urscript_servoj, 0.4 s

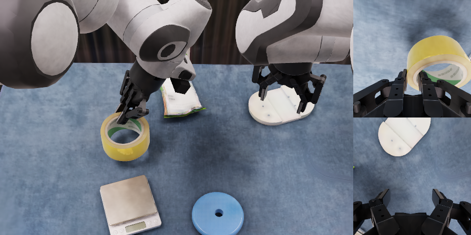R joints 8 2 -8 -137 0 139 -15, 498 -240 166, 1 -1 -100, -47 -88 0, 71. L joints -11 32 -14 -106 34 112 -16, 538 103 83, -12 50 -86, -96 -26 -2, 18. Camera -136 -17 835, 66 0 -75, 0 -100 0
servoj([0.1477, 0.0279, -0.1312, -2.3949, -0.0041, 2.4337, -0.2670]) # right
rq_move(43) # right
servoj([-0.2006, 0.5537, -0.2477, -1.8575, 0.5930, 1.9614, -0.2730]) # left
rq_move(201) # left

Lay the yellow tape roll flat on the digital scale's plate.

servoj([0.1235, 0.3334, -0.1068, -2.1579, 0.0520, 2.4884, -0.6846]) # right
rq_move(42) # right
servoj([-0.2036, 0.3035, -0.3171, -2.1938, 0.5131, 2.0290, -0.3324]) # left
rq_move(255) # left
